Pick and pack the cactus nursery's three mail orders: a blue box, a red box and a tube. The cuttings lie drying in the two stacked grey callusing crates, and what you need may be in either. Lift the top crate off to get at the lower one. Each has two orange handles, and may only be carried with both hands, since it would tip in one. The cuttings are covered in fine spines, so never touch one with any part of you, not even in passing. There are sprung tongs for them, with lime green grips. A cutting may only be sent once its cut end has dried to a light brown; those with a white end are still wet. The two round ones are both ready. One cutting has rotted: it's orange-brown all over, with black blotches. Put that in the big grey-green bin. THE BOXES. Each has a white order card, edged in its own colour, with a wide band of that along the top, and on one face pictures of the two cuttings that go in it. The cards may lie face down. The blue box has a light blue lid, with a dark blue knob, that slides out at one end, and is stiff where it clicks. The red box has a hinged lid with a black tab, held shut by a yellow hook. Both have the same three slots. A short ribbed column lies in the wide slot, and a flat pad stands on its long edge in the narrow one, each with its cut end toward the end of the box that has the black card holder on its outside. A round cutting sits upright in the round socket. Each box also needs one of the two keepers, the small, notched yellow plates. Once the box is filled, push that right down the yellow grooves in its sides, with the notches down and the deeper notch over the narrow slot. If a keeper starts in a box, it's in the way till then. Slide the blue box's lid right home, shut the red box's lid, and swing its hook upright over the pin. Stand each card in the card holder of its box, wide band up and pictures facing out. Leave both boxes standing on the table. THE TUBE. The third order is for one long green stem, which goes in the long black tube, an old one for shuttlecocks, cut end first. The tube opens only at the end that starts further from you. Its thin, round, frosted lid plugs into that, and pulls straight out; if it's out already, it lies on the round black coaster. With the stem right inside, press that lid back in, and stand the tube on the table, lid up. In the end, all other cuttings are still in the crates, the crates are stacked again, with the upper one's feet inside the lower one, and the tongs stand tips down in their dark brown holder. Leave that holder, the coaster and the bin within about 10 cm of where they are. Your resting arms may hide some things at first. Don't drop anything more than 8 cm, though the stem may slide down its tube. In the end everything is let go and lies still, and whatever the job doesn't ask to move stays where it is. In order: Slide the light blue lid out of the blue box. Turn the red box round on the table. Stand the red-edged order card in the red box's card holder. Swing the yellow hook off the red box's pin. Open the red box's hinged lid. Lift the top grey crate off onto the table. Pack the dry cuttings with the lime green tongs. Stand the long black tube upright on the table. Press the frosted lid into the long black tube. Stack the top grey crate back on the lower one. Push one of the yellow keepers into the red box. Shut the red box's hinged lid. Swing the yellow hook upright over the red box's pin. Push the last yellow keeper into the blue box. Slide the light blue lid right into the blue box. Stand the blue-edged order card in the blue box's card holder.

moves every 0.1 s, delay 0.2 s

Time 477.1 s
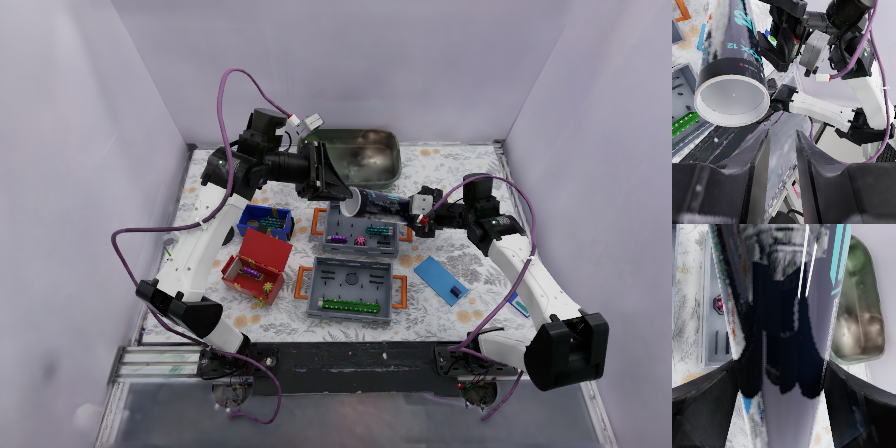C557 R541689380417540539512445583066 L502650363584549523553420474021

R521484509499511501490 L478533492505493514500
R526497509497514501490 L478534492505494515500
R529500511497516501490 L479538493505494516506
R530502513498517502490 L479539494505495517506
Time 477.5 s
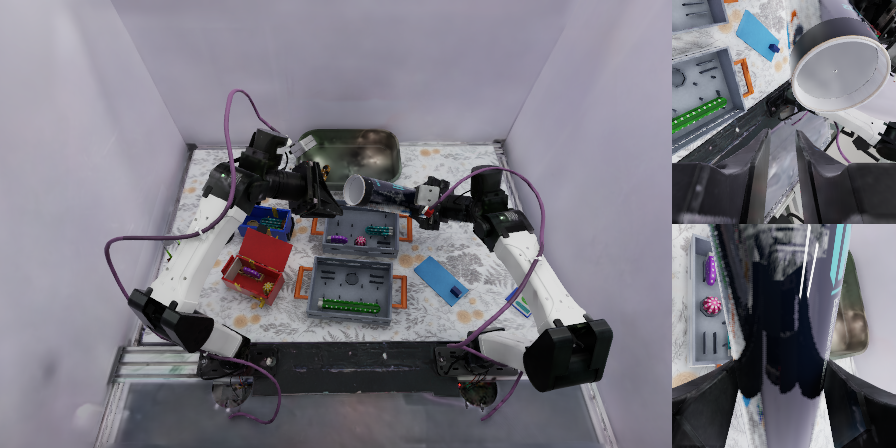C557 R544681382419538545519444580066 L495663361574560529566428481021

R529504514498517502490 L479538495505495517505
R530504515499517502490 L479537496506495517500
R530502516500518503490 L478537496507495518500
R529500516501517503490 L479535497507496517500
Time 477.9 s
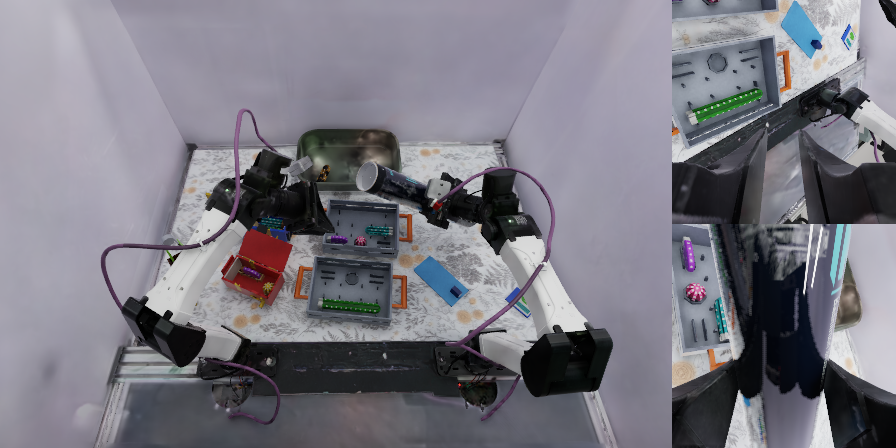C557 R552682385426537556532446578066 L490676358562572532578439486027

R530499517502518503490 L478535498508497517500
R531498518503518504490 L478535500508497517500
R530498517503517503490 L479533500508497517500
R531498517503518504490 L480534500508497518505
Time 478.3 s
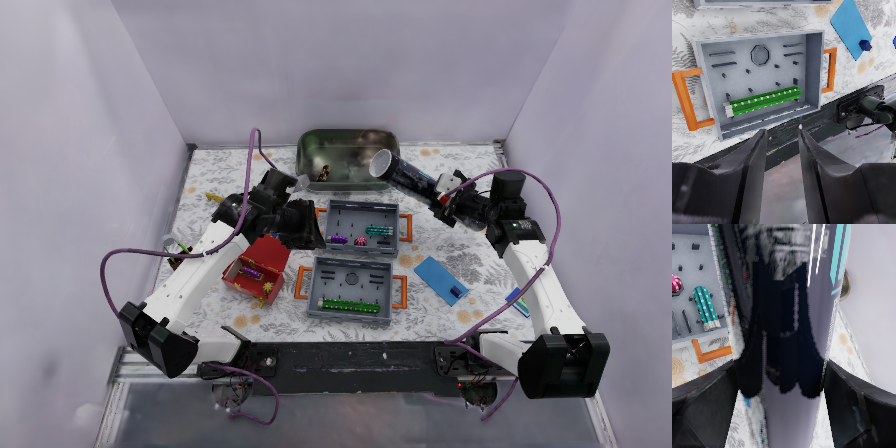C557 R559682388433534566545448573066 L484689355547581535588454488027

R531497517503518504490 L479534501509497518505
R530497516504517504490 L480532501509498517500
R532497517504517505490 L478533501509498518500
R532496517505518506490 L478532502510498518500
